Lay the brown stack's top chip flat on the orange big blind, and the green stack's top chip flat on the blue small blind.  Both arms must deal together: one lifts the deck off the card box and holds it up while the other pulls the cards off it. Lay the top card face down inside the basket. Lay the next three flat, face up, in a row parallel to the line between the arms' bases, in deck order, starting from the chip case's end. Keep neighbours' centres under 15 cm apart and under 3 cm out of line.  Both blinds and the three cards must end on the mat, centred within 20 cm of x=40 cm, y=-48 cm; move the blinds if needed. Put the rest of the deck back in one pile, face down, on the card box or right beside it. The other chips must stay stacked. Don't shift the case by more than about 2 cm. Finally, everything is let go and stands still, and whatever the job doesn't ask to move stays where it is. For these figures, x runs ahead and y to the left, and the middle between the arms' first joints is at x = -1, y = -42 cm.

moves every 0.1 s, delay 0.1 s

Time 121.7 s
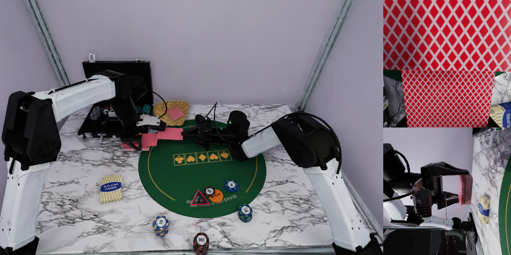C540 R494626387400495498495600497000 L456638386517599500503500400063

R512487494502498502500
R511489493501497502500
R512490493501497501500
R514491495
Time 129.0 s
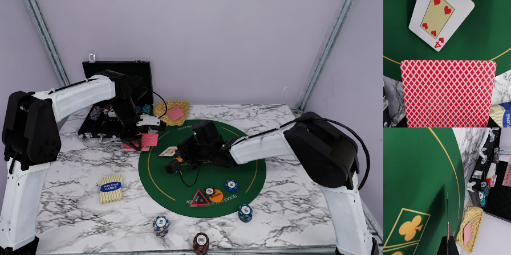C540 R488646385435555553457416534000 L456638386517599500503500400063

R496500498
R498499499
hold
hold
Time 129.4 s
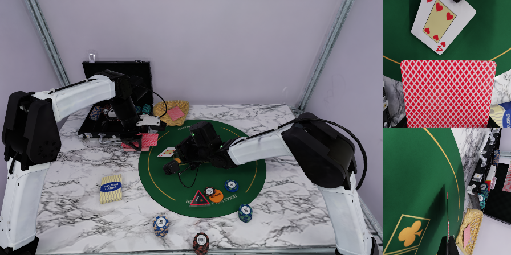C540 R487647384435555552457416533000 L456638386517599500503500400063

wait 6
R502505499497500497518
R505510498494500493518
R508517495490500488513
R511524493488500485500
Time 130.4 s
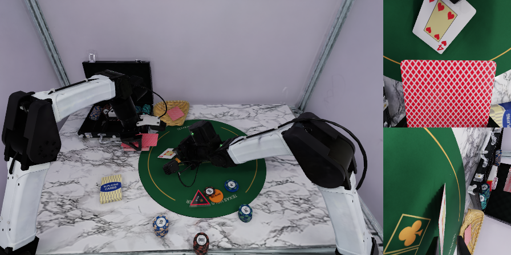C540 R487646385436558551454418535017 L456638386517599500503500400063

R518524487489500487500
R524523482492500489500
R522519484494500492500
R523498483499500498500
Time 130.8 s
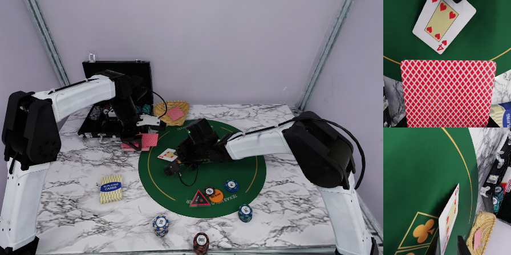C540 R490652382442568546447426542017 L456638386517599500503500400063

R521472485503501504500
R516466489505501506500
R507465497506501507500
R501475502505500506500
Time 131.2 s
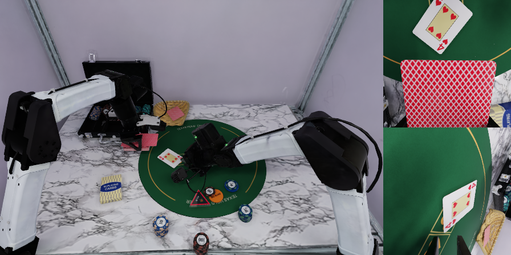C540 R495647378441566547448425540017 L456638386517599500503500400063

R503491500
R505497498
R505497498
R504496498
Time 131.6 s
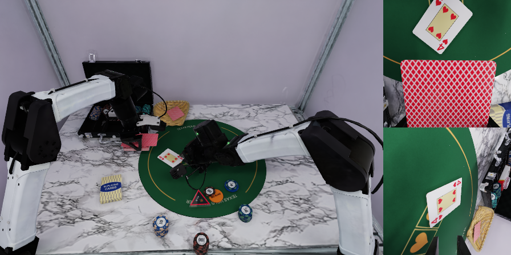C540 R495647378441565547449424540017 L456638386517599500503500400063

R502493499
R500491500
R499493500
hold
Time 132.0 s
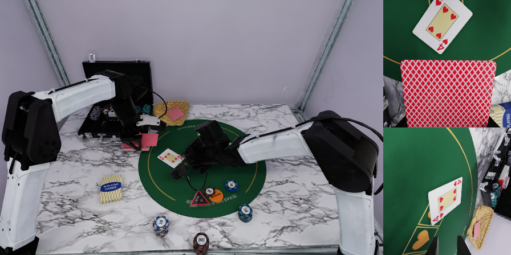C540 R495645378440563548450423539017 L456638386517599500503500400063

R501503499
R501504499
R501504500
R500503500
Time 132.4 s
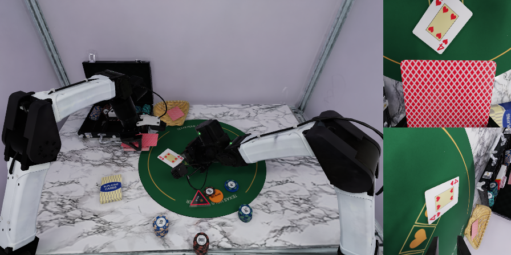C540 R495645378439563548450422539017 L456638386517599500503500400063

R500503500
R500503500
R500503500
R500503500
R500503500
R500503500
R500503500
R500503500
R500503500
R500502500
R498501501500497502518
R497499502501495505518
R493495504503489511512
R491493507504485515500
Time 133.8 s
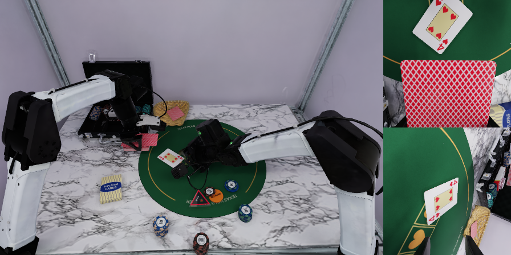C540 R494644378436561547451421536034 L456638386517599500503500400063

R489492507506481519500
R486491506506479520500
R484489502507477521500
R482486500508476522500
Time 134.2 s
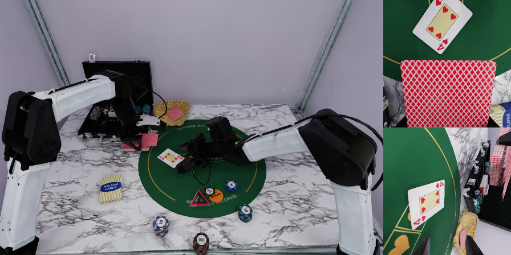C540 R493642383421548539460412527034 L456638386517599500503500400063

R482483500508476523500
R482481500509476524500
R482477502509476524500
R482471503511476525500
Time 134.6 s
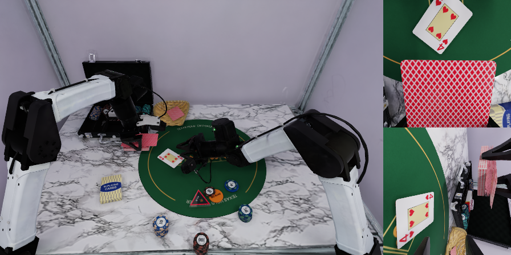C540 R489643384408531524472405517034 L456638386517599500503500400063

R483468503511476525500
R485469502510477525500
R483474500507480521500
R481477497505483517500
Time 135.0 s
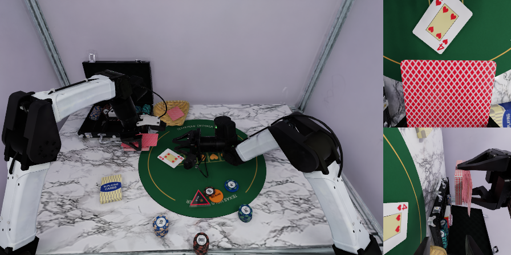C540 R484638387401509508492400504034 L456638386517599500503500400063

R477480495503488511500
R476482494501493507500
R481488495500496504500
R480493493499497502500
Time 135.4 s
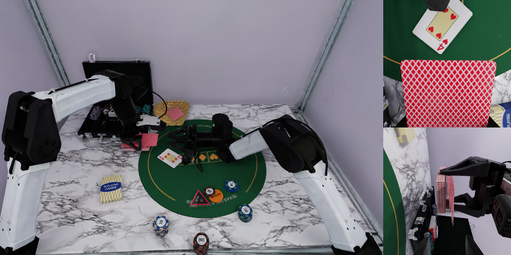C540 R479632388400500500500400499034 L456638386517599500503500400063

R480498495498498501500
R482501498
R483502499497500500500
R485503500496500499500
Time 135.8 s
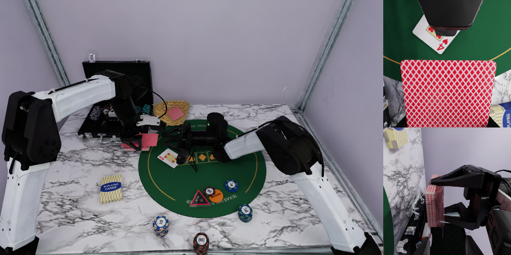C540 R475630386400498497502400497034 L456638386517599500503500400063

R486504501495501499500
R486504501495501498500
R489503502495501498500
R491502502496501498500
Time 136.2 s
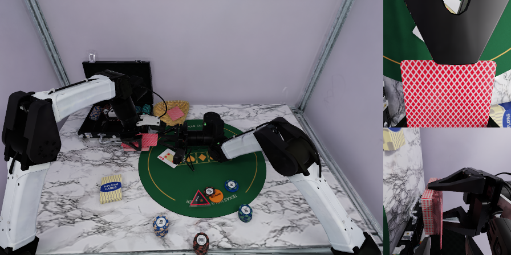C540 R472630386400498496502400498034 L456638386517599500503500400063

R493502502496502499500
R495504502496502499500
R495504501496502499500
R495504501496501499500
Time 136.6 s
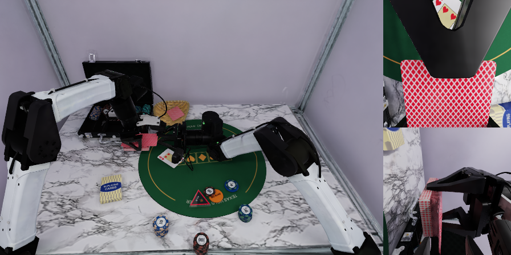C540 R472630386400498496502400498034 L456638386517599500503500400063

R495504501497501499500
R496503500497501499500
R497503500
R499501501
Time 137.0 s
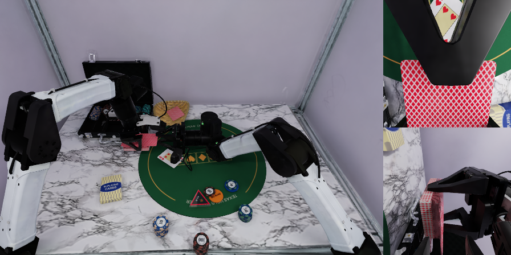C540 R471630386400499497501400500034 L456638386517599500503500400063

hold
hold
hold
hold
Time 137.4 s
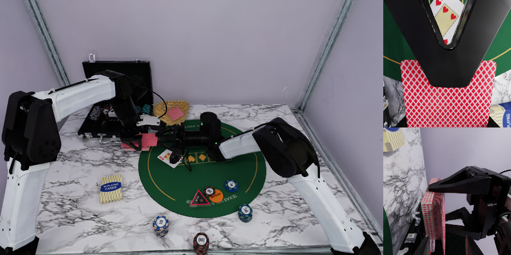C540 R470631386400499498501400502034 L456638386517599500503500400063

R500499500501500500480
R500500500501500500480
R500500500501500500486
hold
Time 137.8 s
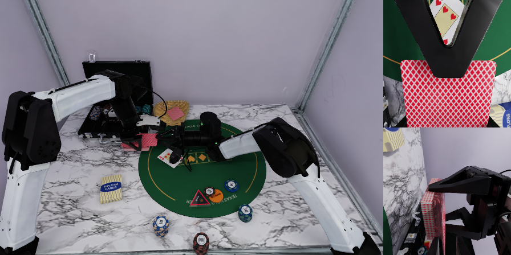C540 R470631386400499498501400502015 L456638386517599500503500400063

hold
hold
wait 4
R500500500500500500495
R501500500500500500495
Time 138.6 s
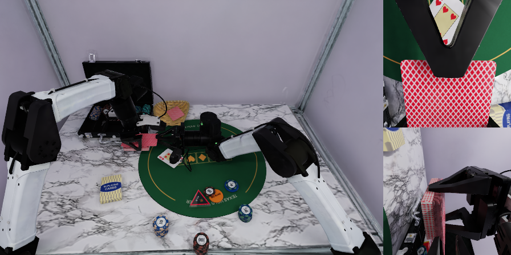C540 R470631386400499498501400501013 L456638386517599500503500400063

R500500500500500500495
R500500500500500500495
R500500500500500500495
R500500500500500500495
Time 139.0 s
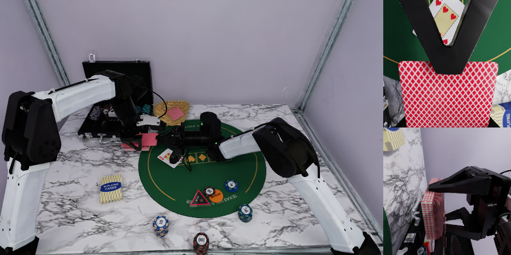C540 R470631386400499498501400501004 L456638386517599500503500400063

hold
hold
hold
hold
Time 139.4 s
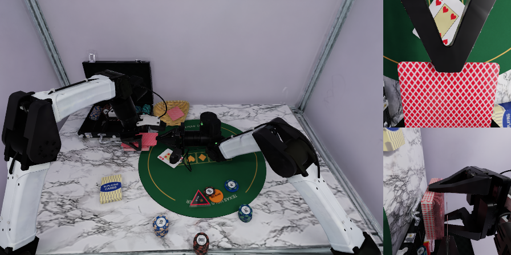C540 R470631386400499498501400501000 L456638386517599500503500400063

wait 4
R501495500500500501500
R501491500500500502500
R502487500500500503500
R502483500500500504500
R504481500500500505500
R506478500500500506500
R512479500500500506500
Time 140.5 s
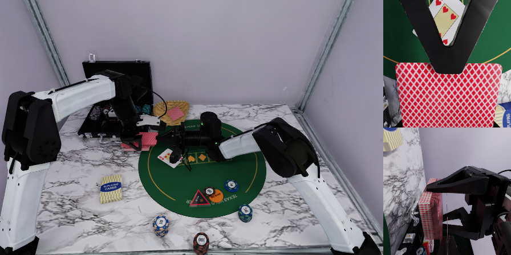C540 R470629386400498498502400501000 L456638386517599500503500400063

R517480500500500505500
R525482498500499505500
R532482499500499504500
R537476499501499504500
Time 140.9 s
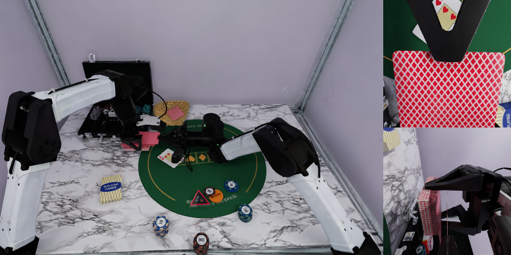C540 R474631386400496498504400503000 L456638386517599500503500400063

R538469498502499505500
R539468497503498505500
R538470497503498505500
R529475494503497504500
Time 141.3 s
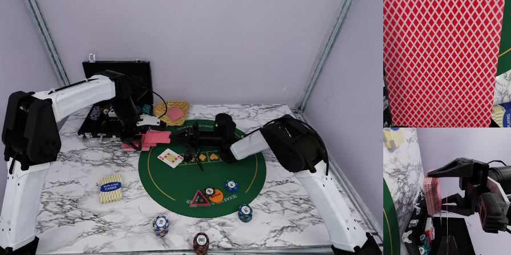C540 R485629388400495500505400504000 L456638386517599500503500400063

R526477492503497503500
R522478491503497503500
R522478491502497503500
R521477492502498503500
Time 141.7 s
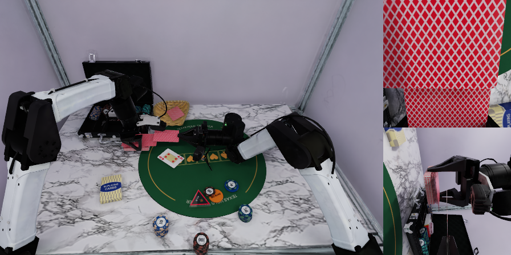C540 R490629388400494499506400503000 L456638386517599500503500400063

R517478494502498502500
R515478494502498502500
R514479493502498502500
R515481493502498502500
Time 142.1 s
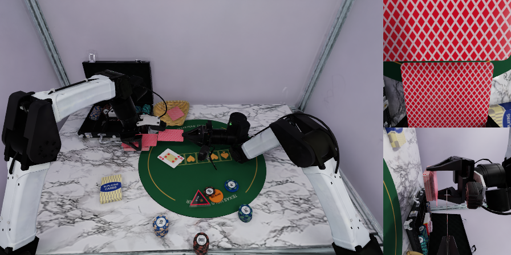C540 R494628388400493499507400503000 L456638386517599500503500400063

R516482493502498502500
R515481494502498502500
R512481494502498502500
R509480493
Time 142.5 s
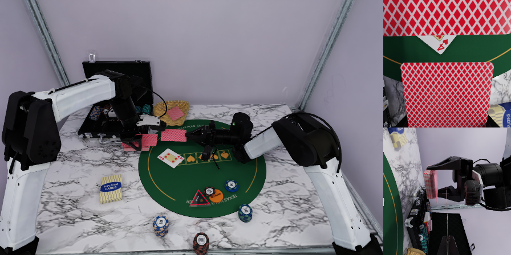C540 R497628388400493499507400503000 L456638386517599500503500400063

R507480493
R507481493
R506481493
R506482493
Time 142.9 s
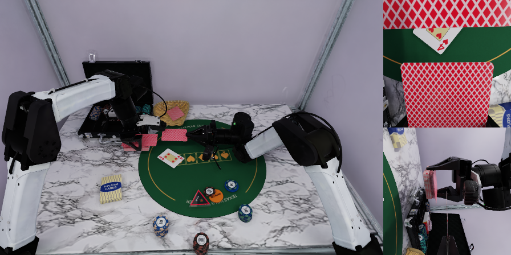C540 R497628388400493498507400503000 L456638386517599500503500400063

R506483495
R504488497
R502497499
R500504500
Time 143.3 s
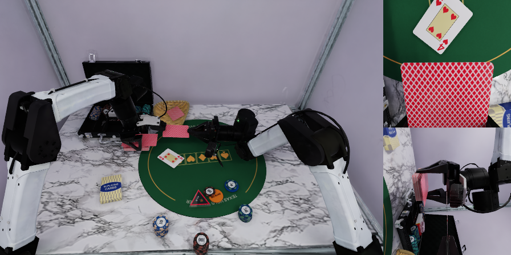C540 R498621386400491497509400500000 L456638386517599500503500400063

R499507500
R499506500
R499506500
R499506500
R499505500
R499505501
R499505501
R499505501
R499505501
R500504501
R500504501
R500504501
R499504501
R500504501
R500503501
hold
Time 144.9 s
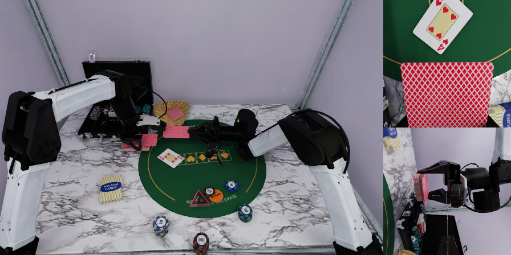C540 R498623386400492497508400501000 L456638386517599500503500400063

hold
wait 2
R502504500500501496500
R505510500500501492500
R507514500501500489500
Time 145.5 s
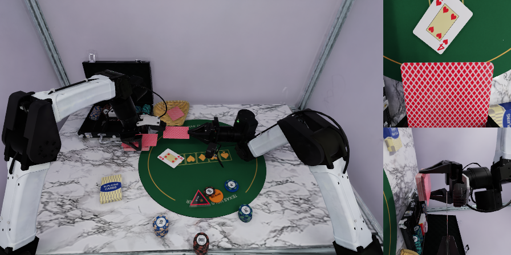C540 R498624386400493497507400502000 L456638386517599500503500400063

R510512500502500487500
R509499500481503489500
R507488498459507491500
R504483498439511494500
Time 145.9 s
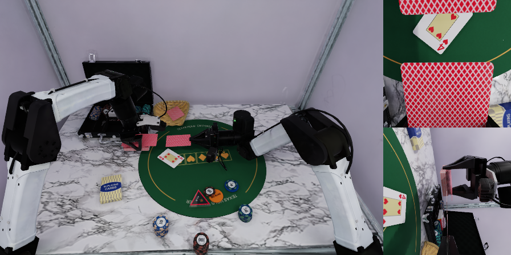C540 R500633387400507499493402517000 L456638386517599500503500400063

R502484499427515496500
R502485500421518498500
R501487499418519500500
R499485497417521502500
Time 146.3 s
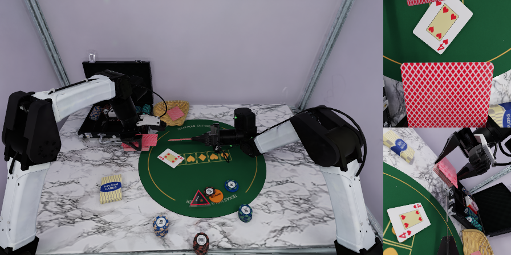C540 R502634388402515509497437577000 L456638386517599500503500400063

R498482497417522505500
R499481497417524507500
R499481498418526509500
R499481499419527511500
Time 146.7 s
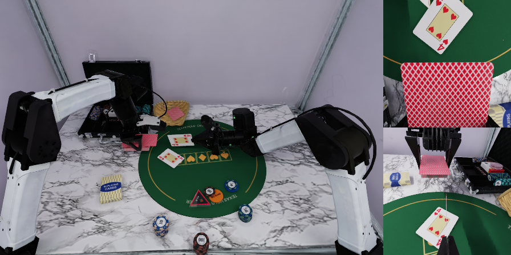C540 R502634387404522515516500599000 L456638386517599500503500400063

R499481499419529512500
R499480498420530515500
R500479498421532516500
R504483497439530513500
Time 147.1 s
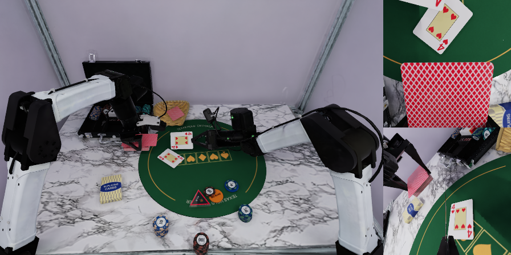C540 R502635387408531524539575554000 L456638386517599500503500400063

R509487497457527508500
R519496495472525503500
R526502495481523501500
R522497496489517501500
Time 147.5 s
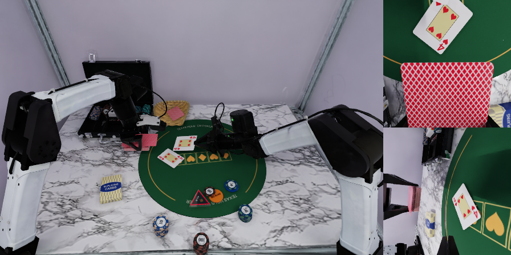C540 R507639385415541533546589508000 L456638386517599500503500400063

R520496498493514501500
R517492501496513502500
R518492500497512502500
R514489500498510503500
